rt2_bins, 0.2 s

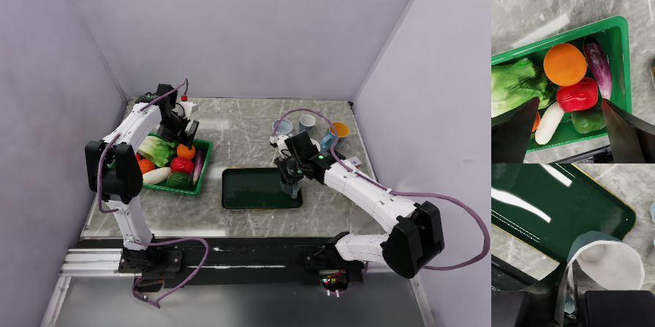R 250 -147 138, 40 31 -86, 57 -82 -4, 9. L 417 235 128, 30 -19 -94, -46 -89 4, 88. Camera -124 9 863, 51 -3 -86, -2 -100 2

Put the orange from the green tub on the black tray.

0 128 128 128 128 128 128 255 128 128 128 128 128 128 1
